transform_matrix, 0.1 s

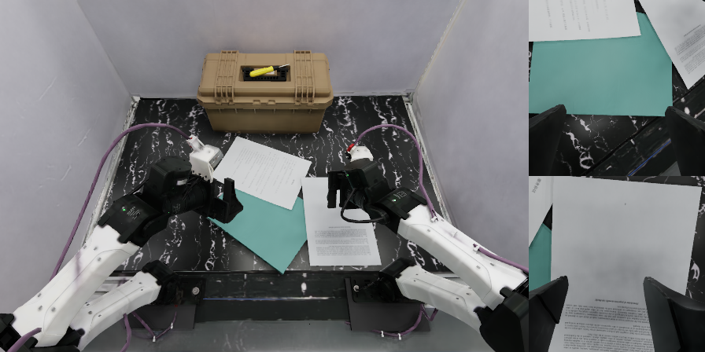R 240 -191 119, 67 11 -73, 10 -99 -6, 72. L 184 130 215, 55 -59 -60, -52 -80 30, 92. Camera -121 24 846, 51 1 -86, -1 -100 -2
right matrix: 0.736 0.096 0.670 0.240 0.030 -0.994 0.110 -0.191 0.676 -0.061 -0.734 0.119; gripper: 0.072
left matrix: 0.653 -0.523 0.548 0.184 -0.147 -0.797 -0.585 0.130 0.743 0.301 -0.598 0.215; gripper: 0.092

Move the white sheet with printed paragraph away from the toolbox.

right matrix: 0.804 0.047 0.593 0.231 0.019 -0.998 0.053 -0.210 0.594 -0.031 -0.804 0.084; gripper: 0.071
left matrix: 0.653 -0.523 0.548 0.184 -0.147 -0.797 -0.585 0.130 0.743 0.301 -0.597 0.215
